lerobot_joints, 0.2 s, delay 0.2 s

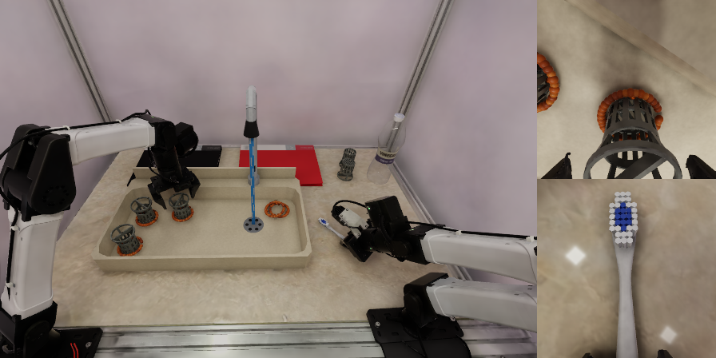R joints 20 56 12 -6 -2 -22, 228 -311 18, 59 25 -77, 61 -77 22, 33. L joints -32 123 104 -71 0 -62, 353 180 77, 1 0 -100, 50 -87 0, 77. Camera -199 -35 638, 75 -7 -66, -7 -100 2
{"right_j1.pos": 20.0, "right_j2.pos": 56.1, "right_j3.pos": 11.7, "right_j4.pos": -5.9, "right_j5.pos": -1.7, "right_j6.pos": -22.4, "right_grip.pos": 36, "left_j1.pos": -31.8, "left_j2.pos": 122.8, "left_j3.pos": 104.2, "left_j4.pos": -71.1, "left_j5.pos": -0.2, "left_j6.pos": -62.0, "left_grip.pos": 84}

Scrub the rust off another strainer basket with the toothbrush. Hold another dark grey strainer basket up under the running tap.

{"right_j1.pos": 20.1, "right_j2.pos": 56.2, "right_j3.pos": 11.6, "right_j4.pos": -6.5, "right_j5.pos": -1.4, "right_j6.pos": -22.5, "right_grip.pos": 0, "left_j1.pos": -31.8, "left_j2.pos": 122.7, "left_j3.pos": 104.2, "left_j4.pos": -71.1, "left_j5.pos": -0.2, "left_j6.pos": -62.0, "left_grip.pos": 41}
